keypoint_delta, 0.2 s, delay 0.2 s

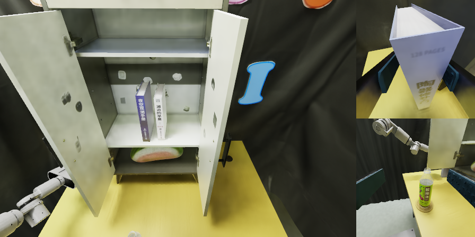R -20 677 166, -96 5 28, 28 0 96, 94. L -473 737 618, 31 36 88, 94 0 -33, 50. Base. Camera 938, 0 58 81, 100 0 0

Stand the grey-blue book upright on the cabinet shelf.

R500500500501500504499500496 L502500500453501516547501483 B500500500
